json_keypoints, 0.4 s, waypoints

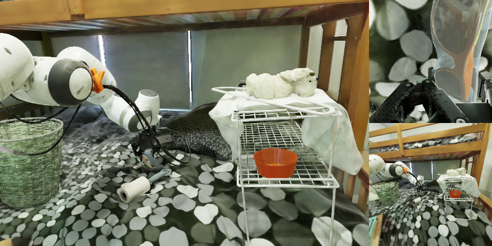R 634 519 51, 5 35 -93, -99 12 -1, 50. Camera 208 -476 541, 52 80 -30, 83 -55 -5
{"arm": {"points": [627.1, 476.4, 162.9, 668.3, 514.4, 51.2, 598.8, 523.1, 50.4]}}

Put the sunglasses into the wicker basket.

{"arm": {"points": [549.2, 484.7, 334.4, 564.0, 513.5, 217.9, 534.5, 516.7, 218.7]}}
